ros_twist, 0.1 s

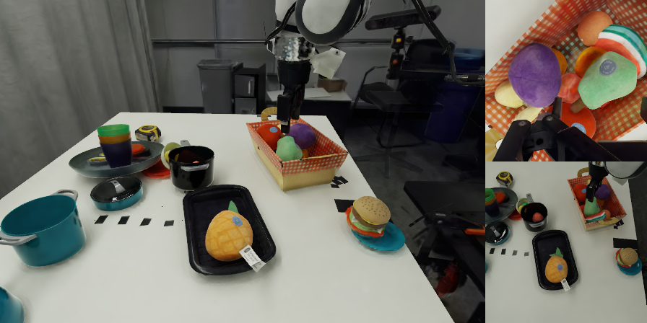R 493 -333 141, -4 -10 -99, 36 93 -11, 80. Camera 566 340 399, 7 -87 -48, -100 -8 0

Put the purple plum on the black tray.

twist: {linear: {x: -0.031, y: -0.070, z: 0.009}, angular: {x: -0.02, y: 0.02, z: 0.31}}
gripper: {position: 0.080}
